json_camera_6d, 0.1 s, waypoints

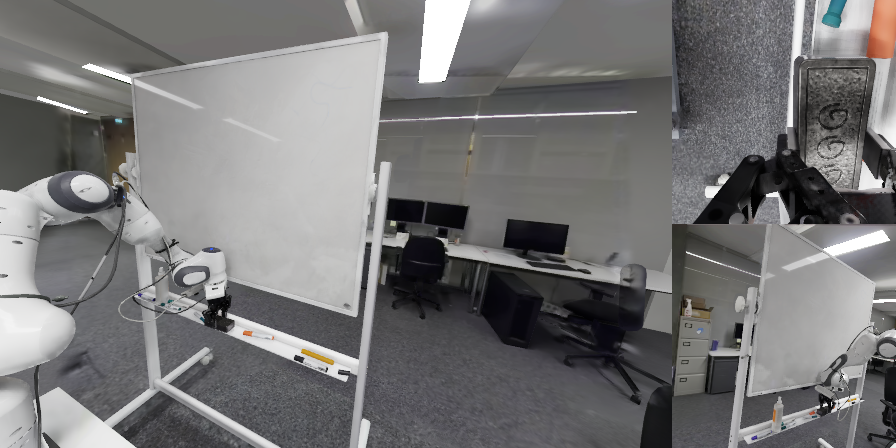R -515 430 949, -5 96 27, 30 -24 92, 51. Camera 669, 8 -98 -19
{"arm": {"position": [-0.515, 0.430, 0.949], "rotation": [-0.953, -0.129, 0.274, 0.298, -0.245, 0.922], "gripper": 0.051}}

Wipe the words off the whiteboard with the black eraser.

{"arm": {"position": [-0.514, 0.434, 0.953], "rotation": [-0.955, -0.121, 0.272, 0.294, -0.246, 0.924], "gripper": 0.014}}
